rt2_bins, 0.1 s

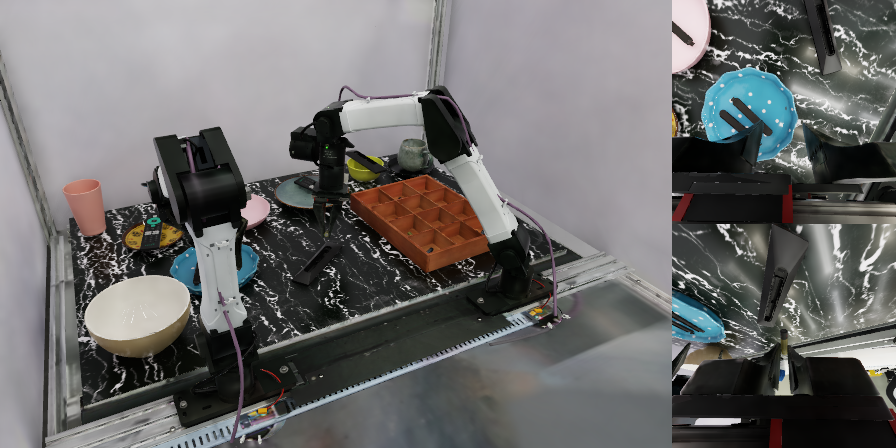R 272 6 105, -13 13 -98, -51 -86 -4, 9. L 298 226 82, 25 -66 -70, -93 -37 2, 62. Camera -633 421 705, 78 -37 -51, -44 -90 0

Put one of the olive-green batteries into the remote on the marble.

0 127 136 124 127 131 116 255 128 128 128 128 128 128 68
